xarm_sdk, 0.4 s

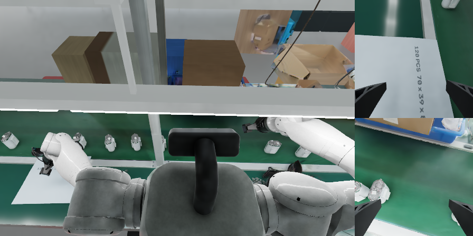R 470 -311 243, 57 14 -81, 27 -96 3, 89. L 314 668 128, 15 59 -79, 99 -2 17, 90. Camera -145 39 951, 69 2 -73, 3 -100 0
right.set_servo_cartesian([470.3, -311.2, 243.5, 178.1, -35.7, 16.7])
right.set_gripper_position(845)
left.set_servo_cartesian([314.3, 668.4, 128.2, 168.1, -36.0, 95.9])
left.set_gripper_position(850)

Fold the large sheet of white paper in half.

right.set_gripper_position(844)
left.set_servo_cartesian([299.0, 663.2, 116.1, 170.6, -32.6, 97.9])
